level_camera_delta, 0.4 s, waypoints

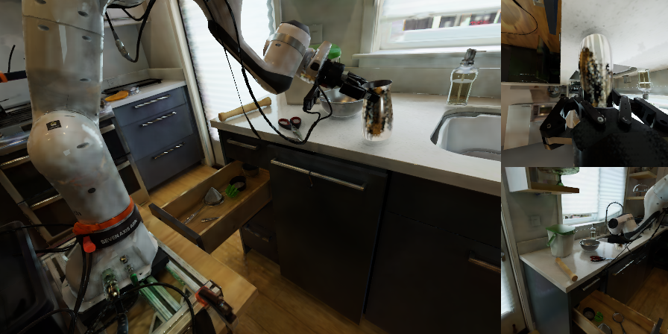R 329 224 702, 82 44 -36, 40 0 91, 69. Camera 368, -7 50 86, 99 13 0

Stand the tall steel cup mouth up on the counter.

R506491491499500499460
